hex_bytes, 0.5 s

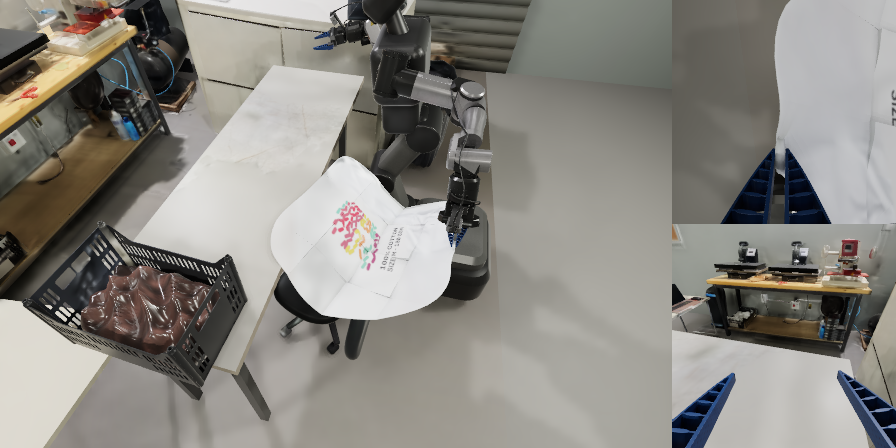R -104 793 1866, -97 25 2, 1 -3 100, 101. L 372 949 739, -1 91 -42, -93 15 35, 9. Camera 1016, -1 76 66, 100 1 0

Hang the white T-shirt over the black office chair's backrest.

8008008008008008000007625B08AE89D80D7DDFFF
